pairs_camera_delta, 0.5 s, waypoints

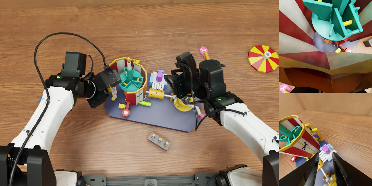R 106 -60 814, -61 -35 72, 77 -49 42, 33. L -114 -4 826, 43 5 90, 51 81 -29, 8. Camera 886, 0 -33 -94

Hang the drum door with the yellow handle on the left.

R: position x=+0 y=+0 z=-1 rotation rx=+0.0 ry=+0.0 rz=+0.1 grip=+1 | L: position x=-2 y=+3 z=+8 rotation rx=-0.4 ry=-0.5 rz=+0.2 grip=-8
